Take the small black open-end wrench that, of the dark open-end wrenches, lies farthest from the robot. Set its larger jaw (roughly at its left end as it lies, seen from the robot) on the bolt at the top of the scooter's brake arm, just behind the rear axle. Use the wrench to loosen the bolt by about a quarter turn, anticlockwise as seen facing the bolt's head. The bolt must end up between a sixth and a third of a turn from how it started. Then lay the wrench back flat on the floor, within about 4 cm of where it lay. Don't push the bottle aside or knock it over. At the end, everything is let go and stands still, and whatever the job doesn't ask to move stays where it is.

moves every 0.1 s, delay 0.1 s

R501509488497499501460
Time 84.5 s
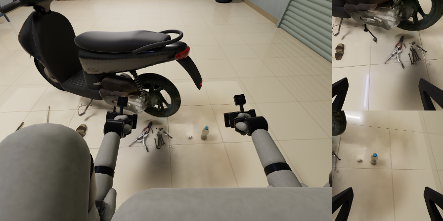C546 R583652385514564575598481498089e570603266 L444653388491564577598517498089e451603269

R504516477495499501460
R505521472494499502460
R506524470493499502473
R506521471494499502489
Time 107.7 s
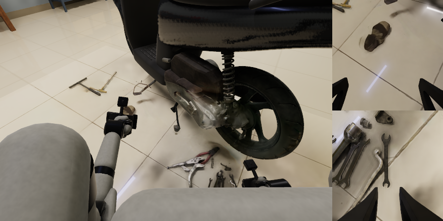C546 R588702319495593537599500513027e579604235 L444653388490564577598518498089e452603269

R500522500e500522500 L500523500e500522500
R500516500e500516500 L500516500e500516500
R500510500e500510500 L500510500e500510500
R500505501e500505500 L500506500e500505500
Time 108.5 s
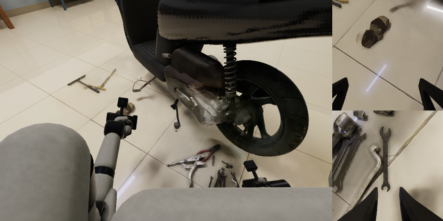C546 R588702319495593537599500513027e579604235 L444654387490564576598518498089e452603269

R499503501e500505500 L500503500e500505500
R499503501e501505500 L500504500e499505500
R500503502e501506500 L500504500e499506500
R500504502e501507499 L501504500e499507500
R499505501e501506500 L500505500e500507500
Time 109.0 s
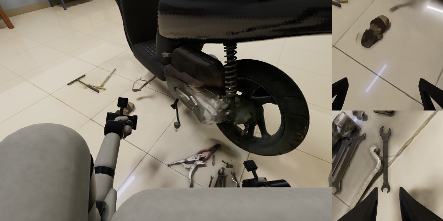C546 R588702319495593537599500513027e579604235 L444654388490564576598518498089e452603269

R499504500e500505500 L500504500e500505500
R500503501e501505500 L501504500e499505500
R500504501e501505500 L500503500e499506500
R500504501e501506499 L500504500e499507500
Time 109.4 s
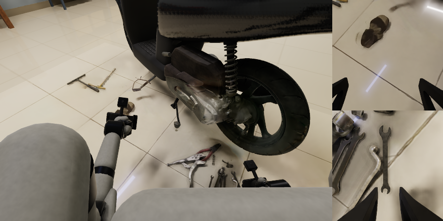C546 R588702319496593537599500513027e579604235 L444654388490564576598518498089e452603269

R500504501e501506499 L500506500e500506500
R500503501e500505500 L501505500e500505500
R500503500e501505499 L501504500e499505500
R499503501e501505499 L500503500e499505500
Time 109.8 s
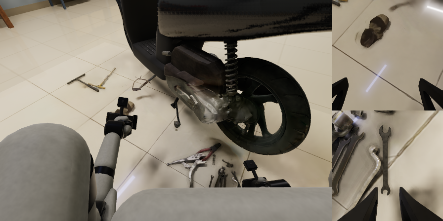C546 R588702319496593537599500513027e579605235 L444654387490564576598518498089e452603269

R499502501e501505499 Le499505500
R500501502e502504499 Le499505500
R499500502e502504499 Le499505500
R500500502e502504499 Le499505500
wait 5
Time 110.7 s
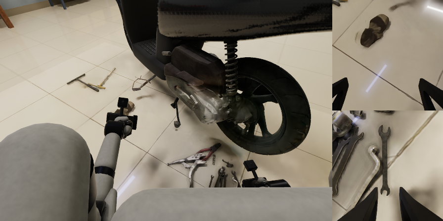C546 R588703319496593537599500513027e578605236 L444654388490564576598518498089e452603269

R499508500500500501491
R498514501500499501491
R497515499499499500495
R495511500
R496508501
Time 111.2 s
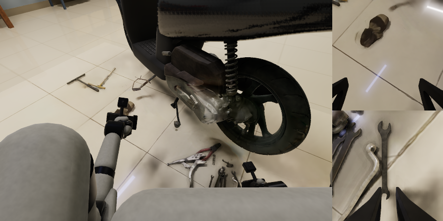C546 R588707319495593537599500514018e578605238 L444654388490564576598518498089e452603269

R497508501
R497509500
R497509500
R497509501
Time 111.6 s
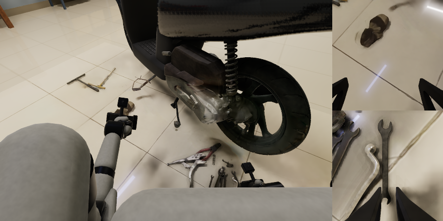C546 R588710320495593537599499513018e577606240 L444654388490564576598518498089e452603269

R497506500
R497503500
R497502500
R497502500
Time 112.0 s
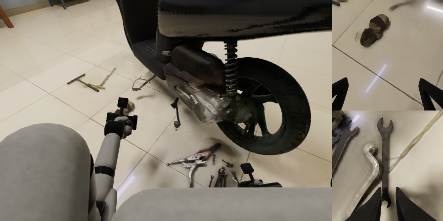C546 R588711320495593537599500513018e576606241 L444654388490564576598518498089e452603269

R498502499
R498502498
R499502499
R499502499
R499502499
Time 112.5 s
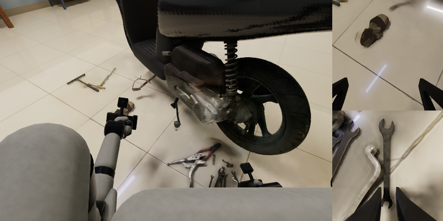C546 R587711320495593537599500514018e576606242 L444654388490564576598518498089e452603269

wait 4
R500503500
R499506501500501500500
R499507502
R499505504
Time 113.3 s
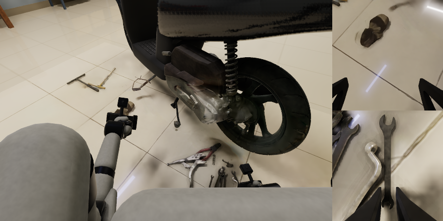C546 R587713319495593537599500513018e575606243 L444654388490564576598518498089e452603269

R501503505
R501502504
R500502504
R500502503
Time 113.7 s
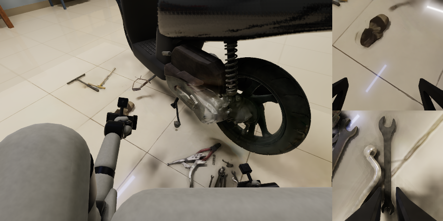C546 R587714321495593537599500513018e575606245 L444654388490564576598518498089e452603269

R500501502500500501482
R500500502500500501482
R499500501500500501493
R499501500500500500493
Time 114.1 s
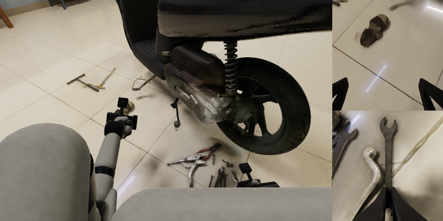C546 R587714321495593537599500513007e575606245 L444654388490564576598518498089e452603269

R500501499500500500493
R500501500
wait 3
R501494500
R500488500
R500480501502503503493
R502478498502506506493
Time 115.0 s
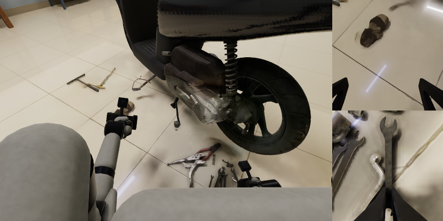C546 R584708323492592539599503513007e575606242 L444654388490564576598518498089e452603269

R503478497502508511493
R501479499503509514493
R499479501503510515493
R496480501503510515493
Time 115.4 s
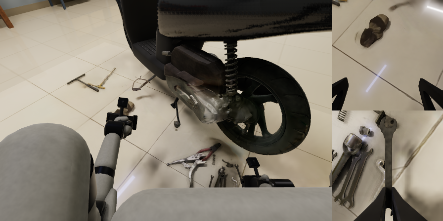C546 R585699323482588544598520500007e576606235 L444654388490564576598518498089e452603269

R495479503504511515493
R493479504504511515493
R492480505504510516493
R493480506504510516493
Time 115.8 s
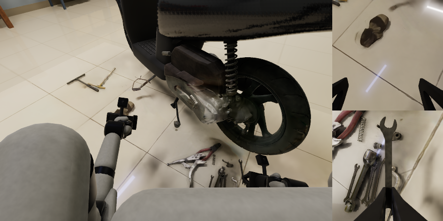C546 R584690325471580553591540488007e573607231 L444654388490564576598518498089e452603269

R493479507504511516493
R492479508505511515493
R492479508505511515493
R492479508504511516493
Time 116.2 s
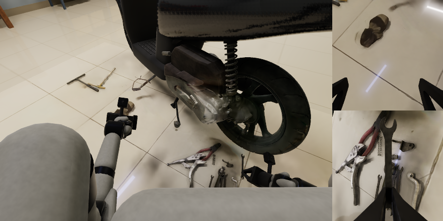C546 R581681329464569563577559478007e568608231 L444654388490564576598518498089e452603269

R493479509504510516493
R493479510505510516493
R493478512505511516493
R493478512505511516493
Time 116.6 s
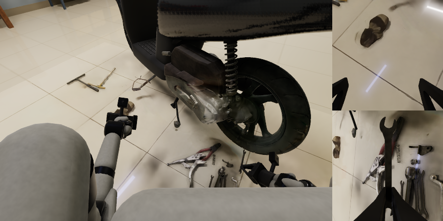C546 R578673331460557572558577472007e561610232 L444654388490564576598518498089e452603269

R493477514505511515493
R495478514505511514493
R494478514505511515493
R495479513505511515493
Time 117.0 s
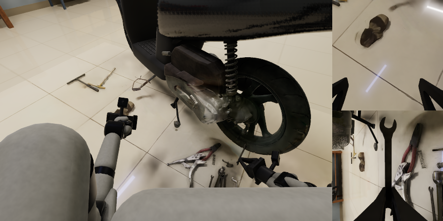C546 R575664336460543581536589471007e552611236 L444654388490564576598518498089e452603269

R498487509503507509493e487502508 Le500501500
R499495504501502503493e500501500 Le500501500
Re507501495 Le500501500
R499493505502504506493
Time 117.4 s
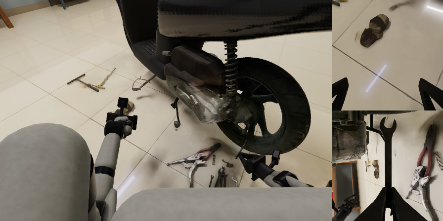C546 R575660339462537585527592472007e548612238 L444654388490564576598518498089e452603269

R499494504501504506493e495501501 Le500501500
R499499501500503503493e501501497 Le500501500
R501502499e507501493 Le500501500
R498495503501504506493
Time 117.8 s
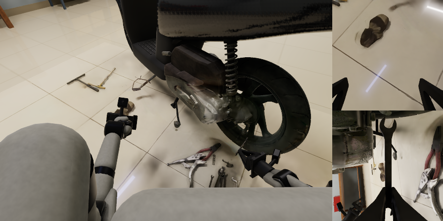C546 R574658341464533587520594473007e548612238 L444654388490564576598518498089e452603269

R499495503501504506493e495501501 Le500501500
R499498501500502503493e501501497 Le500501500
R501503499e508501493 Le500501500
R498495504501504506493
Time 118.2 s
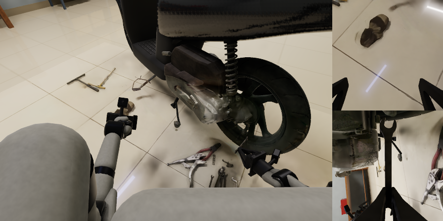C546 R574655342465530589515595474007e548612237 L444654388490564576598518498089e452603269

R499496503501504506493e495501500 Le500501500
R499499502500502503493e502501496 Le500501500
R500495504501505506493
R498495503501504506493e495501499 Le500501500
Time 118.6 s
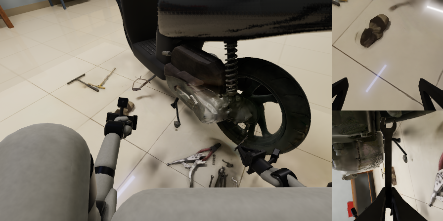C546 R573653344468525591506597475007e548612236 L444654388490564576598518498089e452603269

R499499501500503503493e501501496 Le500501500
R501503499e509501492 Le500501500
R499496504501504506493
R499494504501504506493e497501500 Le500501500
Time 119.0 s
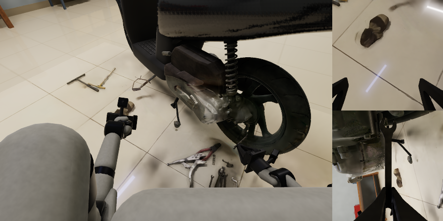C546 R573651345470523593499597476007e548612235 L444654388490564576598518498089e452603269

R499498502501502503493e503501496 Le500501500
R499494505502505507493
R500495504501504506493e498501498 Le500501500
R499498503500502503493e504501495 Le500501500
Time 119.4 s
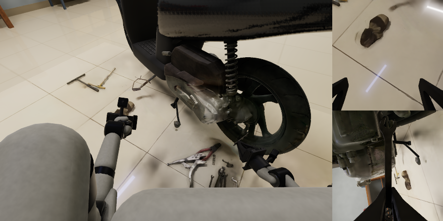C546 R572648347474518595490597479007e548612235 L444654388490564576598518498089e452603269

R499494506501504506493
R500495504501504505493e498501498 Le500501500
R497490509503506509493
R499493506502505507493e497501499 Le500501500
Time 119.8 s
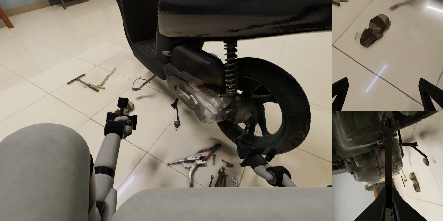C546 R572646349478514596481597482007e547612235 L444654388490564576598518498089e452603269

R501493511501504505493
R502491516501503504493
R504494515501502503493
R503497512
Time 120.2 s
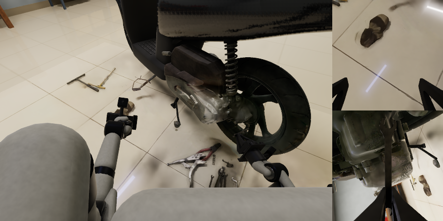C546 R573642354481510598475596485007e546612237 L444654388490564576598518498089e452603269

R504503507
R503503505
R503500504
R503501501
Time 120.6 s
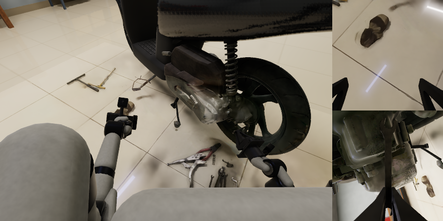C546 R573643356481510598474595485007e547612240 L444654388490564576598518498089e452603269

R502501500
R502501500
R502501500
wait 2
R501503503
R502505505499501500493
R502504505
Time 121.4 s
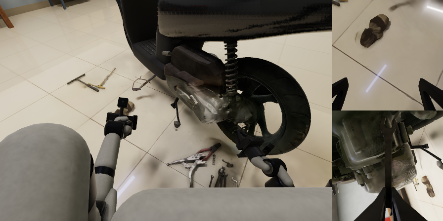C546 R574644357482511598473595484007e548612240 L444654388490564576598518498089e452603269

R503503505
R504505504
R503503503
R502501501
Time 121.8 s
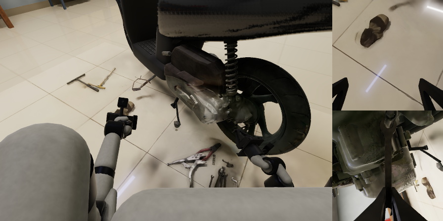C546 R574645359482511598473595484007e549612242 L444654388490564576598518498089e452603269

R502501500
R502501500
R502501499
hold
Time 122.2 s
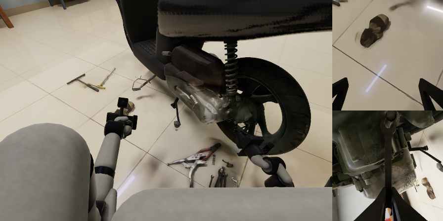C546 R575645359482511598473595484007e549612242 L444654388490564576598518498089e452603269

hold
hold
R501502500
R502503501500499499493
R502504502
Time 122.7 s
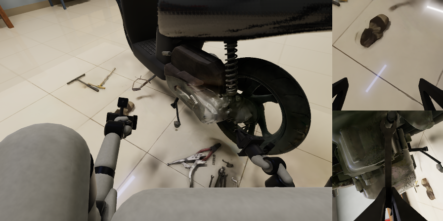C546 R575645359482511598474595484007e550612242 L444654388490564577598518498089e452603269

R503502502
R502502502
R502502502
R501502502
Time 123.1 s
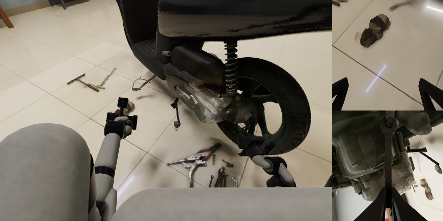C546 R576646359482512598475595484007e551612243 L444654388490564577598518498089e452603269

hold
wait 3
R499501501
R499502503501500501493
R500503503
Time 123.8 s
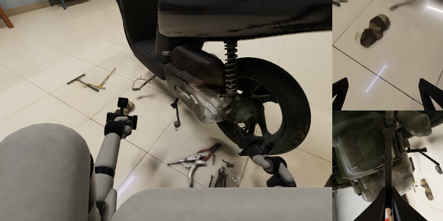C546 R577646360482511598474595485007e551611244 L444654388490564577598518498089e452603269

R500502502
R499504500502500497493
R499507500504500493493
R499510499507501489493
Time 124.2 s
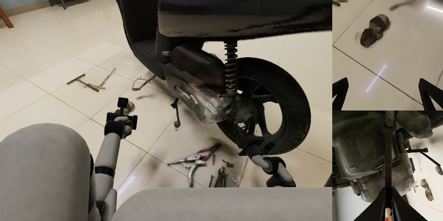C546 R576647360481508598479597488007e553611244 L444654388490564577598518498089e452603269

R500513499509501487493
R501514499510501486493
R501514499509501485493
R502514500509501485493
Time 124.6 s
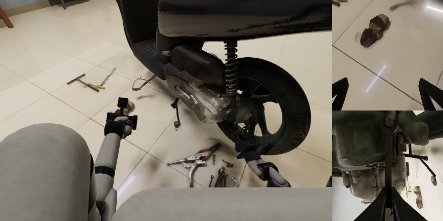C546 R576652360482499598499600501007e556611242 L444654388490564577598518498089e452603269

R502514501509500485493
R503513501509500485493
R503513502509501485493
R504513503510501485493
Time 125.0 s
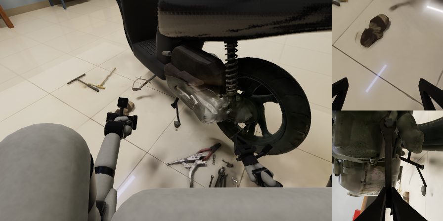C546 R576658360481490598520597514007e560610245 L444654388490564577598518498089e452603269

R504512503510501485493
R505512503509500485493
R505511504509500486493
R505511505510500486493
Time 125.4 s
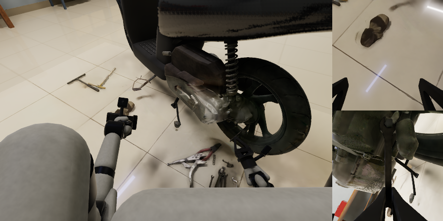C546 R578663361478481596540587527007e562608255 L444654388490564577598518498089e452603269

R505511506510501485493
R504507506507501489493
R503503506505501492493
R501504503503500496493
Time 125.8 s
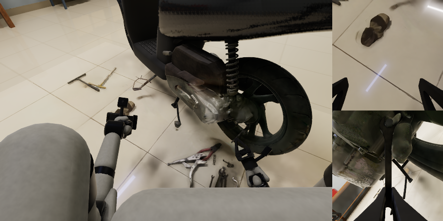C546 R580665361475476594553577534007e565603268 L444653388490564576598518498089e452603269

R500503502 L500504499
R496497501497500505493e494517468 L499502498
R494494499493501510493e490523449
R493495494492502511493e491518453
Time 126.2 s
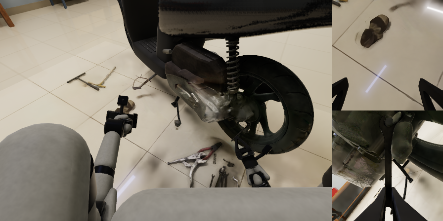C546 R579662362475477594549581532007e564606262 L444652388490564576598518498089e452603269

R494496493493501510493
R493498493495500507493
R491501494497500505493
R489496493495500509493
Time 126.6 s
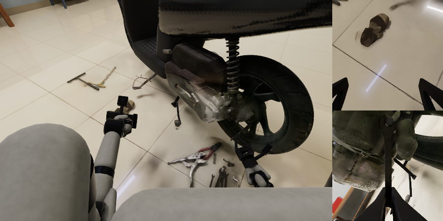C546 R577660360478481596541587526007e561610249 L444652388491564576598518498089e452603268

R488491493491500514493
R489488493490500516493
R492488494490501515493
R496489494490501515493
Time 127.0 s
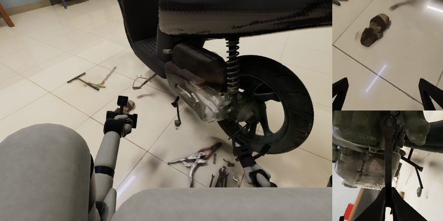C546 R573655358480490597522597515007e558611241 L444652388490564576598518498089e452603268

R497488495490501515493
R497487497490501515493
R497485498491501515493
R498486498491501515493
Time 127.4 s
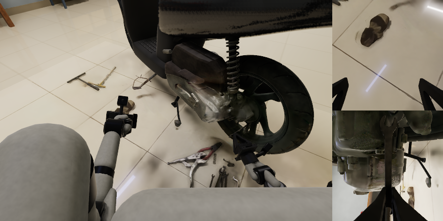C546 R572649357481499598501600501007e554611238 L444652388490564576598518498089e452603268

R499486498490501515493e480503503
R500485500490501516493e479503507
R499483501491501516493
R501484502491501515493
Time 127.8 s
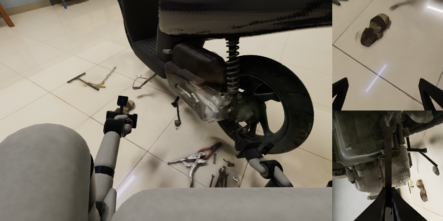C546 R572644356481510598479597486007e549612239 L444652388490564576598518498089e452603268

R504481505492501515493
R505482507492500515493
R506483507491500515493e564496476
R504494503493498508493e558496478
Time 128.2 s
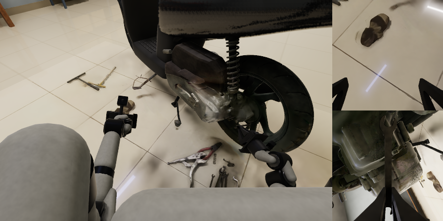C546 R575636360481516597456587477007e551611240 L444652388490564576598518498089e452603268

R503504499496498501493e531497491
R502509499
R498507501
R499504501
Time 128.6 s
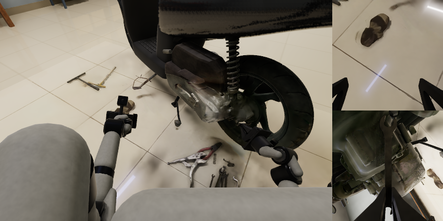C546 R577637359479519596457586473007e563610236 L444652388490564576598518498089e452603268

R498501501
R497499501
R497500500
R497500500
R497500500
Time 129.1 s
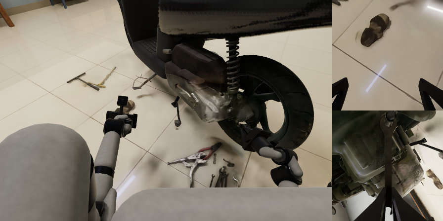C546 R577637359479519596457586473007e563610236 L444652388490564576598518498089e452603268

R497501500
R498501500
hold
hold
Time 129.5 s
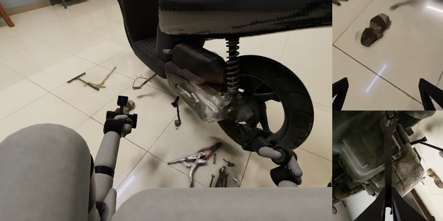C546 R576637359479519596456586473007e563610237 L444652388490564576598518498089e452603268

hold
R499502500
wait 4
R501501500501498500493
R503502500502496500493
R504501501502497500493
R504500501
R504499501
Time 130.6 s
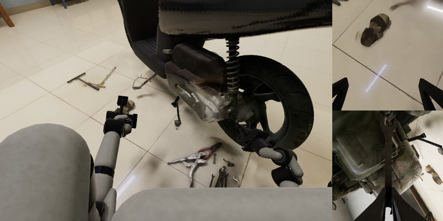C546 R576638359475517595457586473007e565610237 L444652388490564576598518498089e452603268

R504500501
R504499501
R503498501
R503499501
